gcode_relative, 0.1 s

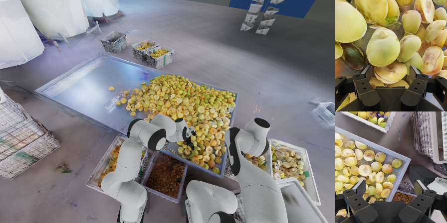R 268 -424 717, 0 1 -100, -100 -2 0, 85. L 420 -190 423, -24 -40 -89, -78 -46 42, 67. Camera -123 6 1545, 64 3 -76, 7 -100 2

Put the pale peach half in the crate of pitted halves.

T2 G91 G1 X0.0 Y0.0 Z0.0 A0.0 B0.0 C0.0 S67.6
